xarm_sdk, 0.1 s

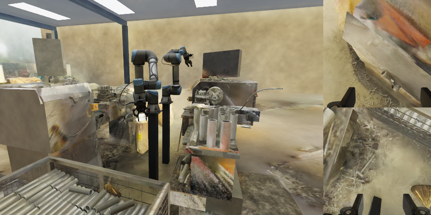R 89 -799 980, 9 -1 -100, -93 -37 -8, 57. L 253 766 1403, 39 28 -88, 63 -77 3, 88. Camera 615 -2063 1384, -27 94 -22, 96 28 0
right.set_servo_cartesian([88.8, -798.8, 980.3, -175.5, -2.2, -68.7])
right.set_gripper_position(549)
left.set_servo_cartesian([252.9, 765.6, 1402.8, 177.9, -28.5, 40.2])
left.set_gripper_position(849)

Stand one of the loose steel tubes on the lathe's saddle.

right.set_servo_cartesian([49.5, -857.3, 933.3, -176.9, -1.8, -74.8])
right.set_gripper_position(545)
left.set_servo_cartesian([241.3, 811.8, 1404.9, 177.9, -28.5, 43.7])
